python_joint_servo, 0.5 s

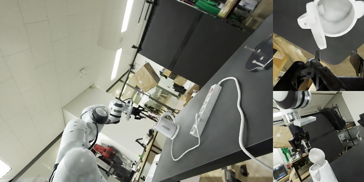R joints 24 53 9 -49 -19 116 10, 760 374 294, 29 -4 -96, -40 90 -15, 59. Camera -77 -552 315, 75 65 13, 41 -29 -86
arm.servo_j([0.421, 0.929, 0.165, -0.847, -0.333, 2.018, 0.173])
arm.gripper.move(0.059)

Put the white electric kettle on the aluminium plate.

arm.servo_j([0.488, 0.935, 0.127, -0.894, -0.280, 2.079, 0.604])
arm.gripper.move(0.042)
